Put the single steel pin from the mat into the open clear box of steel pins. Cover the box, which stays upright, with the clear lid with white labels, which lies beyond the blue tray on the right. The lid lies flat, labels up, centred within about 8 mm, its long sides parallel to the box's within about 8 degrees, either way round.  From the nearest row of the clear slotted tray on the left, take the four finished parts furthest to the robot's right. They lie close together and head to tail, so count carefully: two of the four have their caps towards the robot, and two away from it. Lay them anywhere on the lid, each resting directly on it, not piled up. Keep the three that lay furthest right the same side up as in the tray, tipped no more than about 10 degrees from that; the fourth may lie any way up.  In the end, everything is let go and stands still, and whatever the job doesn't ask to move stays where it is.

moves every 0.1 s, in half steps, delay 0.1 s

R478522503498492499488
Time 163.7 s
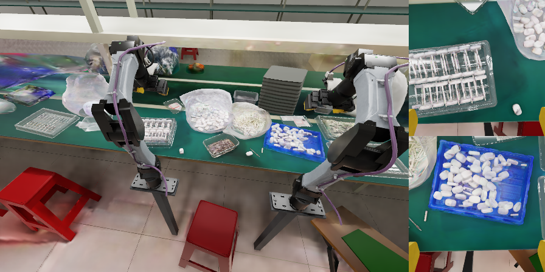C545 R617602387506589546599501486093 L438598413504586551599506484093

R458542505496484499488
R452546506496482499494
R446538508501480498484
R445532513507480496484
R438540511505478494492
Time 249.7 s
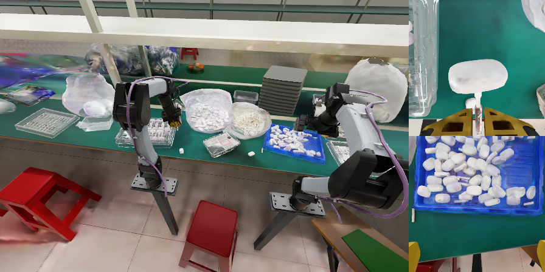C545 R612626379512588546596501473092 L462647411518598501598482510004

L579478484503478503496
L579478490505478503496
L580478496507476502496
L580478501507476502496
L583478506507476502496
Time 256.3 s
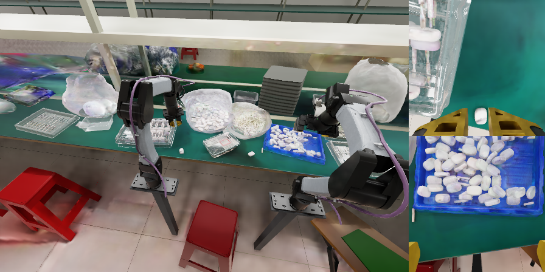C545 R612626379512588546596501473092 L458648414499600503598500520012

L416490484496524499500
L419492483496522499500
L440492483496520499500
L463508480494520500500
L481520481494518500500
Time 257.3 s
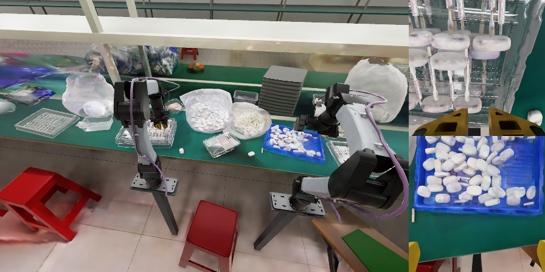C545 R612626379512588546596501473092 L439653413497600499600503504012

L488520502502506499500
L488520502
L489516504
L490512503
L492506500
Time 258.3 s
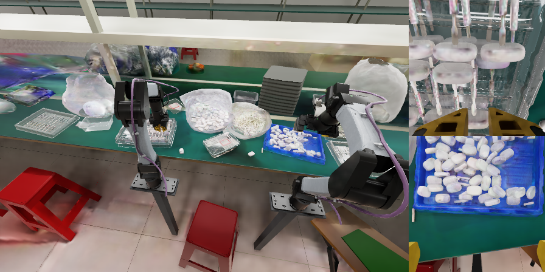C545 R612626379512588546596501473092 L437657414497600499600504502012

hold
hold
hold
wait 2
L502510499
L500522500502502499500
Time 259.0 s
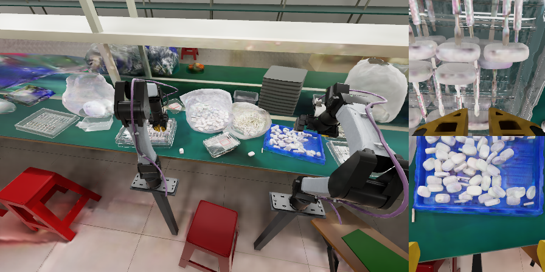C545 R612626379512588546596501473092 L437657414497600499600503501012

L500520500
L499520504
L499518509
L500520506
L501522504
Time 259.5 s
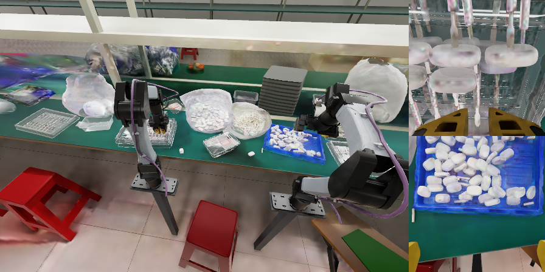C545 R612626379512588546596501473092 L436661413496600500600504500012

L501522504
L501524504
L501522504
L501516504
L501510504
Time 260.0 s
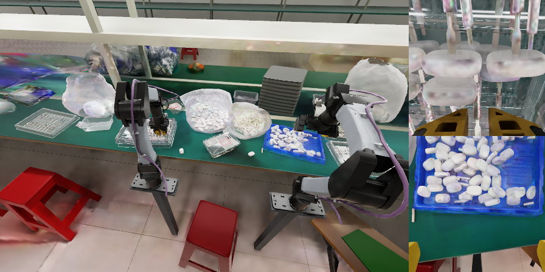C545 R612626379512588546596501473092 L436664413496600501600504500012

L501508504
L501508502
L501508502
L500506500
L500506500
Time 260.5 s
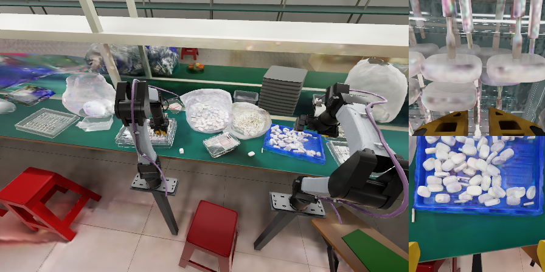C545 R612626379512588546596501473092 L436664414496600501600504500012

L500504500
L500504500
L500504500
L500504500
L500504500
L500504500
L502504499
L500504500
L500504500498500501488
L502504499498500501488
L503504497
L503504497
L503504497
L503504497
L503504497
L503502497
L503504497
L503504497
L503504497
L503502497
L503502497
L503504497
L503504497
L505498496
L510492497
L510484497
L508474498
L505474496
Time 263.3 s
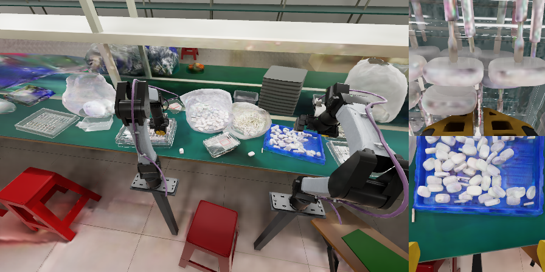C545 R612626379512588546596501473092 L436664414496600501600504500003

L505474496
L505476496
L505476496
L506476498
L506476498
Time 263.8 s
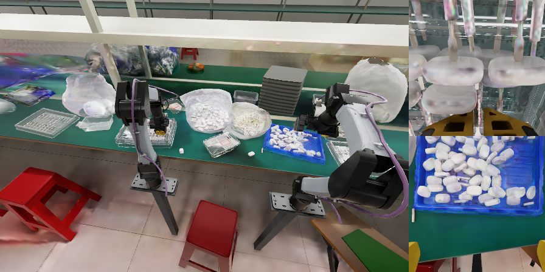C545 R612626379512588546596501473092 L436664414496600500600504500003

L506480498
L505486496
L505490494
L502490499
L501490502
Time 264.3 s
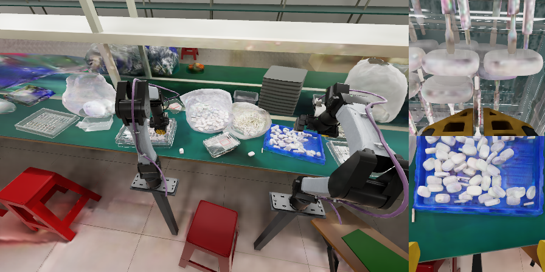C545 R612626379512588546596501473092 L437662413496600498600504500003

L499492504
L499492504
L499496504
hold
hold
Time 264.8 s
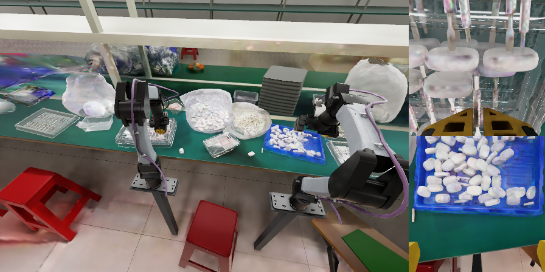C545 R612626379512588546596501473092 L437661413496600499600504501003

hold
L499480502
L499458502
L500432500500496500497
L500418494498494501497
L528424481496488499497
L556438470491484499497
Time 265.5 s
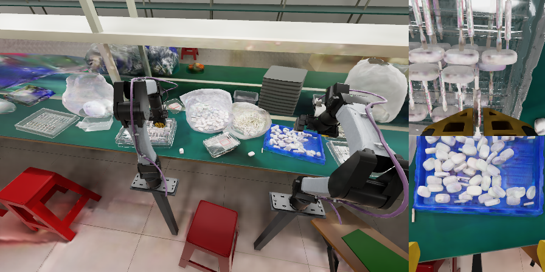C545 R612626379512588546596501473092 L437650416496600504600504503003

L579468463489484499497
L585488463489482499497
L580502467492478500497
L578506474494476500497
L579506478496476499497
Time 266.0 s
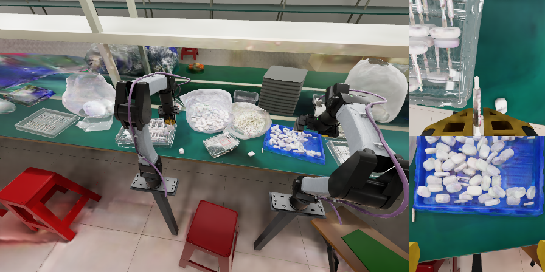C545 R612626379512588546596501473092 L454644412497600502600503507003

L579506478496476499497
L580506482496476501497
L581508484496476501497
L581512485494476502497
L579520486490476503497
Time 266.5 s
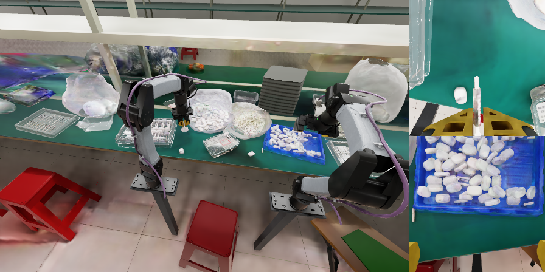C545 R612626379512588546596501473092 L472642408498600504599502515003

L581524485490476503497
L579522486490478503497
L581520484490478503497
L581520485491478505497
L581524484491478505497
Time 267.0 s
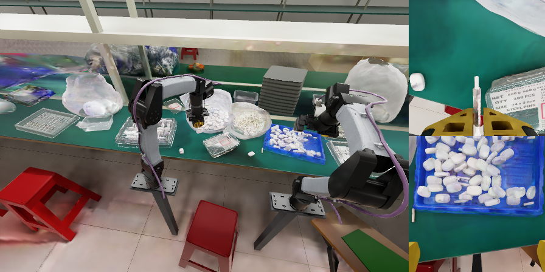C545 R612626379512588546596501473092 L491642406499600503597501524003

L580526482491478505497
L578526482492478507497
L576526483492478507497
L578526482492480507497
L578530480490480507497
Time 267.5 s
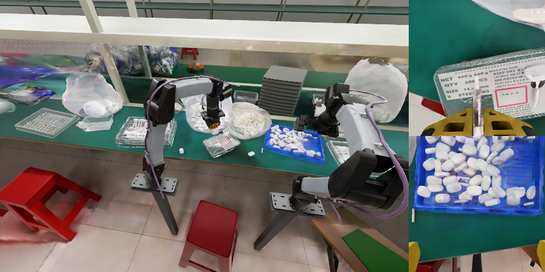C545 R612626379512588546596501473092 L510642403500600503595499532003

L574530481490480507497
L546532486490484509497
L524550489488484510497
L510566491489484512497
L510574493489486512497
